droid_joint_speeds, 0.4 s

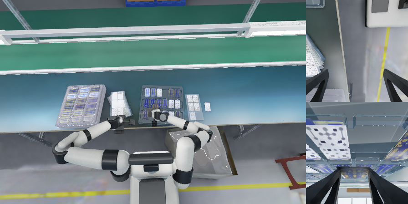R joints -35 36 -62 -110 -88 -15 -68, 471 -32 49, 57 -5 -82, 8 100 0, 43. L joints -76 77 -89 -133 6 43 -55, 300 215 153, -1 -2 -100, -100 1 1, 89. Camera -114 -9 1264, 48 -1 -87, -3 -100 -1

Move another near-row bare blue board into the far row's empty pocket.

[-0.09, -0.10, 0.21, 0.43, 0.02, -0.24, 0.31, 0.57, 0.00, 0.00, 0.00, 0.00, 0.00, 0.00, 0.00, 0.01]
